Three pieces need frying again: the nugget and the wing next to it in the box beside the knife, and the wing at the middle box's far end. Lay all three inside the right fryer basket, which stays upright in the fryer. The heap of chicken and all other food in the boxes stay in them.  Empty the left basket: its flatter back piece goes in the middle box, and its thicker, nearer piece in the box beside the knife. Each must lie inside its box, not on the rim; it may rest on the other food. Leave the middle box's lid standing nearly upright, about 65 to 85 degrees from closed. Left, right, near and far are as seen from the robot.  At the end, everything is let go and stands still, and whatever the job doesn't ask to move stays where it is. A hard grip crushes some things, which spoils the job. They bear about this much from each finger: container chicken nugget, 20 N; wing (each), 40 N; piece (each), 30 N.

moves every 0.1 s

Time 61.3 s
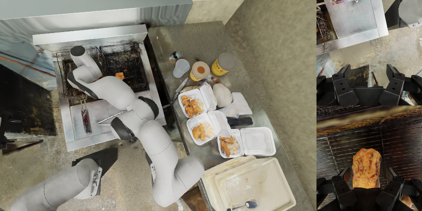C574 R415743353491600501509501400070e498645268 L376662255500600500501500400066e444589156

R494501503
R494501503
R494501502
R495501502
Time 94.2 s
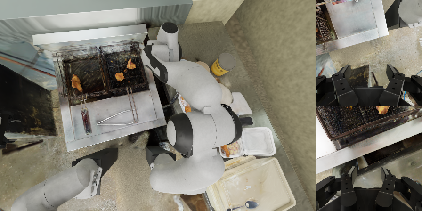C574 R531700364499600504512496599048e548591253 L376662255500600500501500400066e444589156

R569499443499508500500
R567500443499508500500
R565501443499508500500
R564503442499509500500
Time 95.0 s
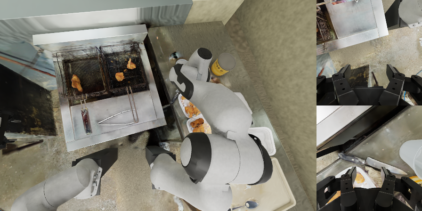C574 R572704336501600500529500596048e554581235 L376662255500600500501500400066e444589156

R558518447500508500500
R547524456500505500500
R537528464
R523525476
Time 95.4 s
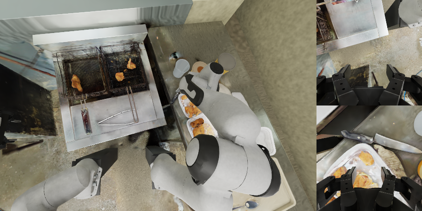C574 R588710324501600500534500594048e557580232 L376662255500600500501500400066e444589156

R514521485
R508516492
R506512495
R505508497
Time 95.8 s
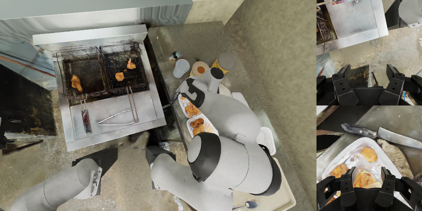C574 R590714321501600500534500594048e558581233 L376662255500600500501500400066e444589156

R504506498
R504504498
R503504498
R503504498
R503504498
R503504498
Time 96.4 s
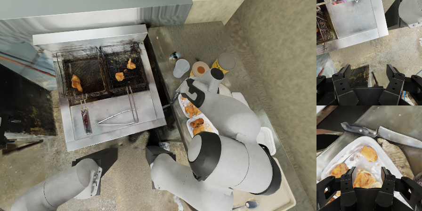C574 R591715321501600500534500594048e558581233 L376662255500600500501500400066e444589156

R502503498
hold
hold
hold
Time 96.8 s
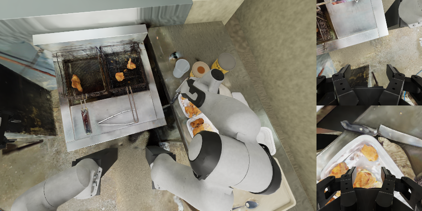C574 R591716320501600500534500594048e559581234 L376662255500600500501500400066e444589156

hold
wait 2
R499511501
R498523500500501501500
R498532500
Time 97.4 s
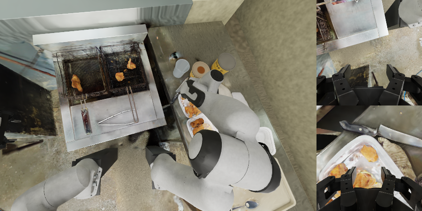C574 R591718320500600500535499594048e559582235 L376662255500600500501500400066e444589156

R498537500500502501500
R499533501
R500528502
R501521502
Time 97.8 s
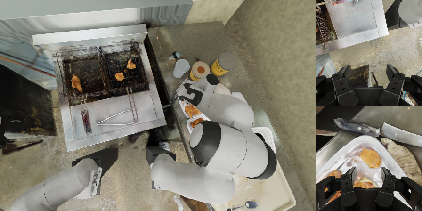C574 R590727320500600500535500594048e562585241 L376662255500600500501500400066e444589156

R501517502
R501512503
R501509503
R502506503
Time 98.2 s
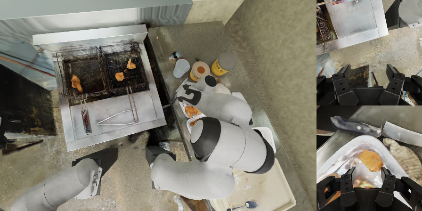C574 R590732319500600501535500594048e563587243 L376662255500600500501500400066e444589156

R502503503
R502502499
R502501495
R502501491
R501501487
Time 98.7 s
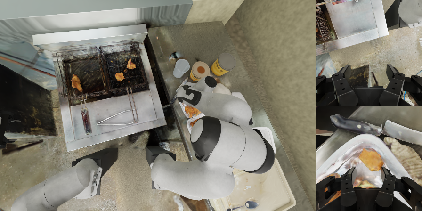C574 R591733319500600501536499593048e563587244 L376662255500600500501500400066e444589156

R501500485
R500498483
R500497484
R499496485
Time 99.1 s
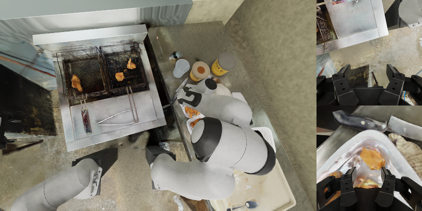C574 R591733316500600501536499593048e563586243 L376662255500600500501500400066e444589156

R498496488
R498497491
R497489494499499500500
R496482495499498500500
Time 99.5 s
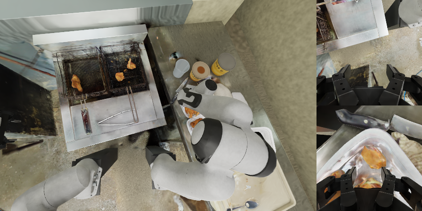C574 R591733315500600501536499593048e563586242 L376662255500600500501500400066e444589156

R495481498499486500500
R493483500499474500500
R491487503499467500500
R490491503498464500500
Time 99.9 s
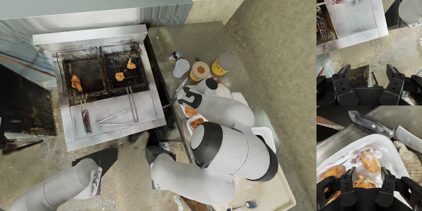C574 R590729316500600502513498599048e562584240 L376662255500600500501500400066e444589156

R492493502498469500500
R495494502498475499500
R498494501498484499500
R500494501498491499500
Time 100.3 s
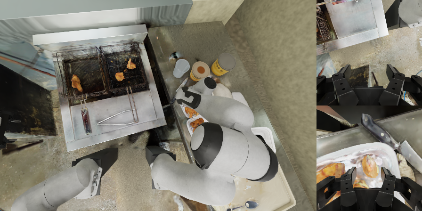C574 R587729317499600502490498599048e562584239 L376662255500600500501500400066e444589156

R501494500498495499500
R502494500498497499500
R502494500498498499500
R502494500498498499500
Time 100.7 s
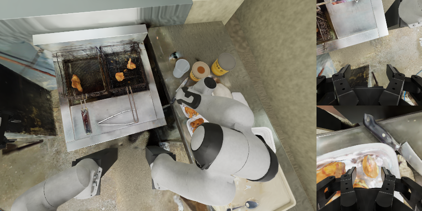C574 R587729317499600501487498599048e562584239 L376662255500600500501500400066e444589156

R502495501
R501496501
R500498501
hold
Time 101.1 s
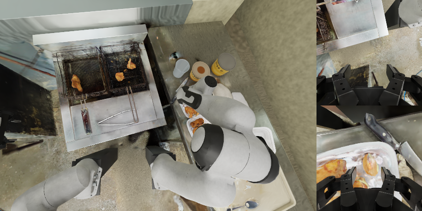C574 R588727317500600500485500599048e562584238 L376662255500600500501500400066e444589156

hold
hold
hold
R500507501
R501513501
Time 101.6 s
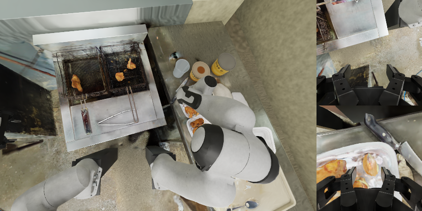C574 R588727317500600500486500599048e562584239 L376662255500600500501500400066e444589156

R501519501
R501523502
R502524503e518512515
R502523505e520512514
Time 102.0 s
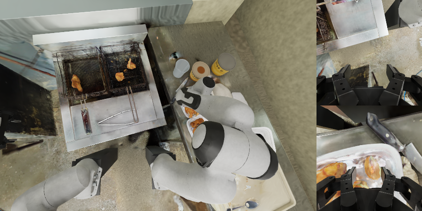C574 R587731316500600498486502599048e563585240 L376662255500600500501500400066e444589156

R503520506
R502516507
R501512508
R500510507
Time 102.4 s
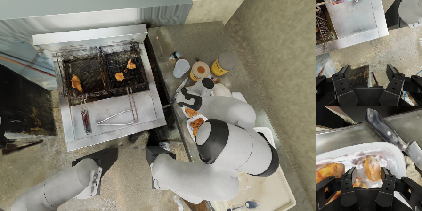C574 R588734316500600498486502599048e567587242 L376662255500600500501500400066e444589156

R499509506
R500508506
R500507506
R500507505
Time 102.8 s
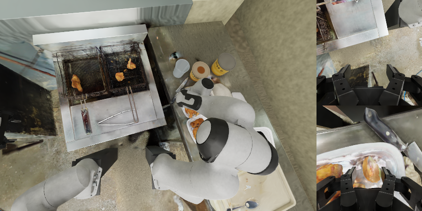C574 R588735317500600500486500599048e567587243 L376662255500600500501500400066e444589156

R500505503
R500503502
hold
hold
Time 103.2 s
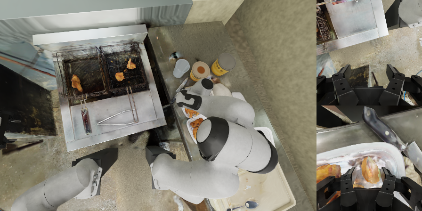C574 R588736317500600500486500599048e568588243 L376662255500600500501500400066e444589156

hold
R500501501500500500485
R500501501500500500485
R500500500500500500489
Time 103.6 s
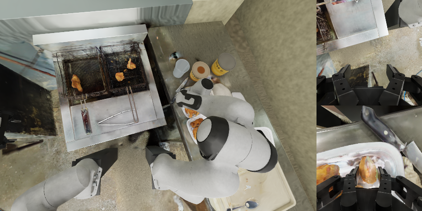C574 R588736318500600501486499599034e568588244 L376662255500600500501500400066e444589156

hold
R500498498
R500498498
R500498498
R500498498
R500498498
R500498498
R500498498
R500491498
R500483498
R499474498
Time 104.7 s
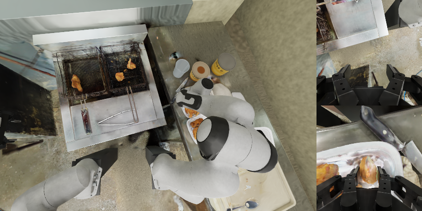C574 R588735318500600501486499599033e567588243 L376662255500600500501500400066e444589156

R498466496
R496460495
R494456493e484481467
R494462492e486483470
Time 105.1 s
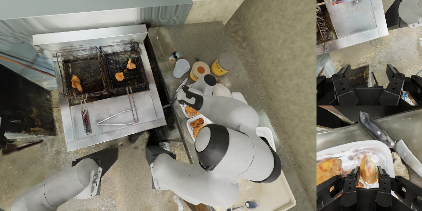C574 R588725320501600501487499599033e565584238 L376662255500600500501500400066e444589156

R495469490
R496480489
R495487489
R495492491
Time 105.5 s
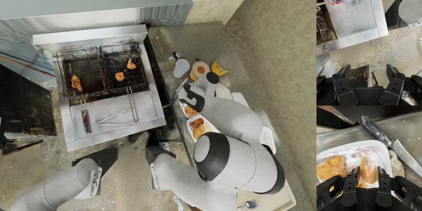C574 R588720319502600502487499599033e562581233 L376662255500600500501500400066e444589156

R495495492498498502500
R496496492498498502500
R497496493
R497496493
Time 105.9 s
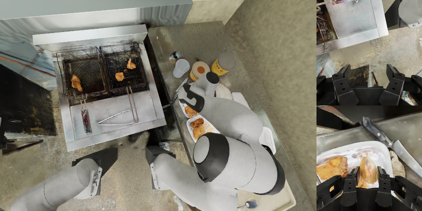C574 R587719318501600501487499599033e562581233 L376662255500600500501500400066e444589156

R497496494
R497496495
R498497496
R499498497
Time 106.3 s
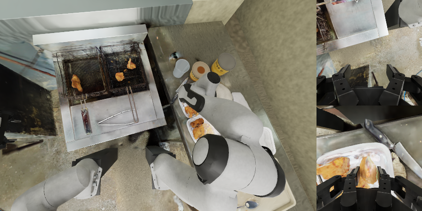C574 R587718317500600500486500599033e561581232 L376662255500600500501500400066e444589156

R499499498
hold
hold
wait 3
R495488502
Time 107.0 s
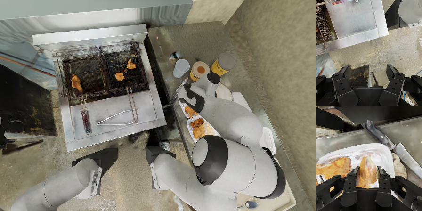C574 R587718317500600500486500599033e560580231 L376662255500600500501500400066e444589156

R490474503
R477457509501501500500
R468443514
R454449526501501499500
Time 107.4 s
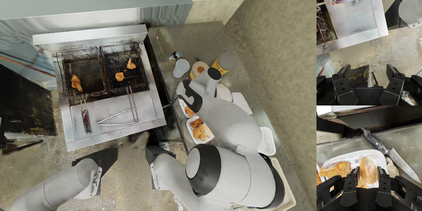C574 R580708319499600500486500599033e555578226 L376662255500600500501500400066e444589156

R444460535
R436476543
R433488548499504500500
R434495550499504500500
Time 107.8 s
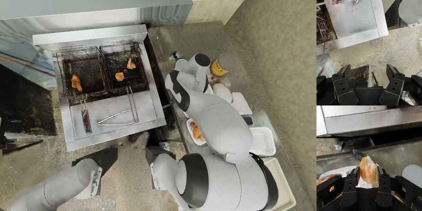C574 R563698327500600501485499599033e549577224 L376662255500600500501500400066e444589156

R437500552499504500500
R437504553499504500500
R436505552498504500500
R433507550498504500500
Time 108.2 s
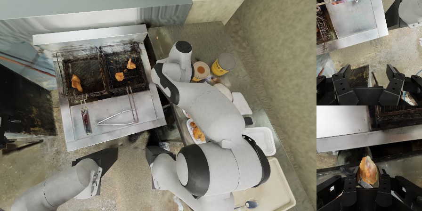C574 R540696340500600501486499599033e551580233 L376662255500600500501500400066e444589156

R431508548498504500500
R429510545499505500500
R428511543499505500500
R427515540499505500500
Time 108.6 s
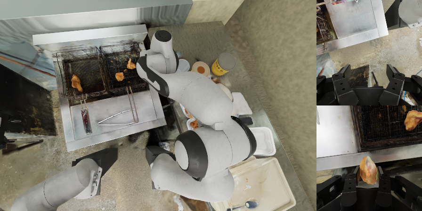C574 R518696349499600501488499599033e550585244 L376662255500600500501500400066e444589156

R427519538499504499500
R434535535499504499500
R441550533499504499500
R460569528499504498500
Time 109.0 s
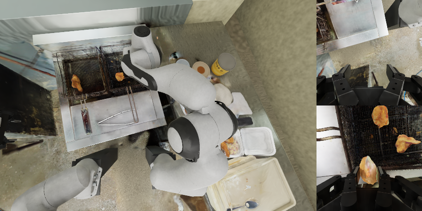C574 R497703354499600500488500599033e547593256 L376662255500600500501500400066e444589156

R476583525500504498500
R490591522501504499500
R496594520502504499500
R499583518502503499500
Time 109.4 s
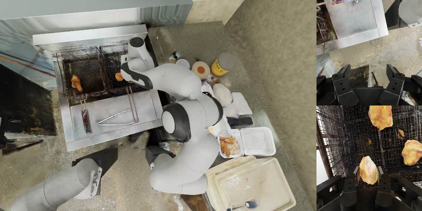C574 R494726356499600498490502599033e545604267 L376662255500600500501500400066e444589156

R498572517502503499500
R496554516503502498500
R495540515503502498500
R495527514504502498500
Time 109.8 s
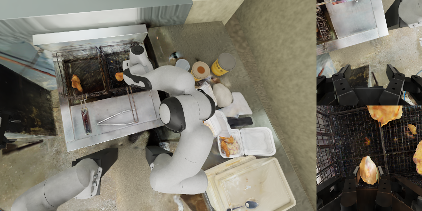C574 R494740357498600497490503599033e544613273 L376662255500600500501500400066e444589156

R496520514504502498500
R497515513504502498513
R498513512503502498513
R498513511503502497510
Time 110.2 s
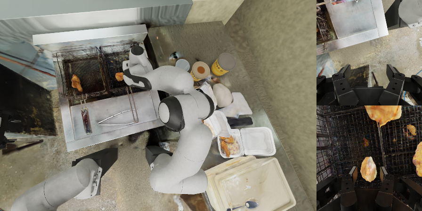C574 R494742358498600497490502599045e544614274 L376662255500600500501500400066e444589156

R498513511503502497500
R498514510503502497500
R498514509503502498500
R498513508502502498500
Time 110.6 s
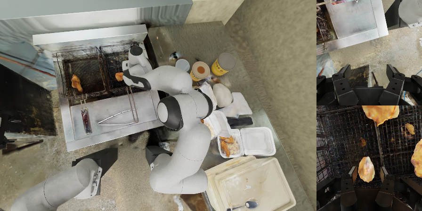C574 R494743359499600499491501600046e543615274 L376662255500600500501500400066e444589156

R498509506
R499504504
R500500503
R501499502
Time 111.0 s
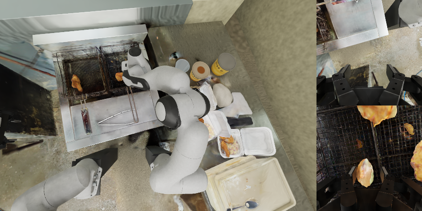C574 R493745360500600500492500600046e542617275 L376662255500600500501500400066e444589156

R501498500
hold
R500499498
R500499498
R500499498
R500499498
R500499498
R500499498
R500499498
R500499498
R500499498
R500499498
R500499498
R500485498
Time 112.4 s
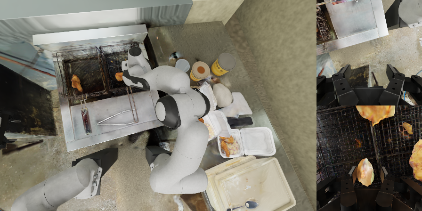C574 R493745361500600500492500600046e542617275 L376662255500600500501500400066e444589156

R500471498
R501449498
R502431496
R503419493499508502500
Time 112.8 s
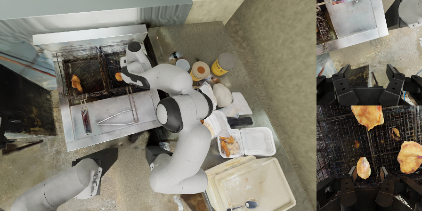C574 R492733363500600502493498600046e542611272 L376662255500600500501500400066e444589156

R504414490499515504500
R492420485498523507521
R480428481498528508521
R459451476497530508518
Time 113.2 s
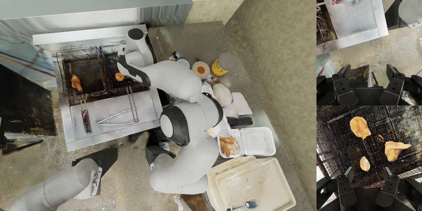C574 R489712363494600505511496599058e543601264 L376662255500600500501500400066e444589156

R443471473496530508509
R432489472495528508500
R426498473496527508500
R425502477496527508500
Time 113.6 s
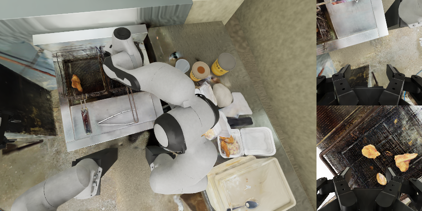C574 R467704355487599505542501591067e536598260 L376662255500600500501500400066e444589156

R425503481496527508500
R426504485496526509500
R426504489496526509500
R424504492496526509500
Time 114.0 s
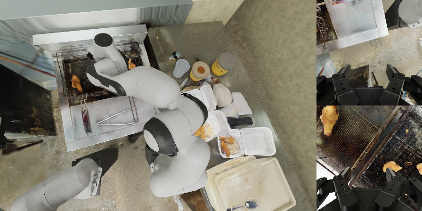C574 R445704347482598507563506577067e528599259 L376662255500600500501500400066e444589156

R423504493495526510500
R421504494495526510500
R420505494494526510500
R421512496494526510500
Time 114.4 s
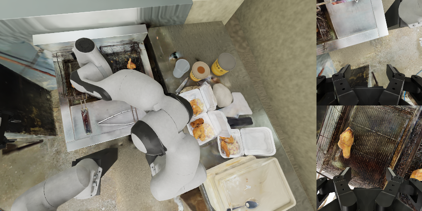C574 R423704342475596509579515559067e519604259 L376662255500600500501500400066e444589156

R422518497494525510500
R435527501495517507500
R448533505496511505500
R464530510497506503500
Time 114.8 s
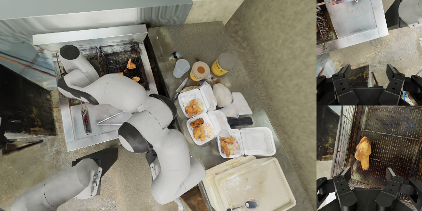C574 R405710337471595509587522545067e509612261 L376662255500600500501500400066e444589156

R476525514498504502500
R484517514499503502500
R488510513
R490505510
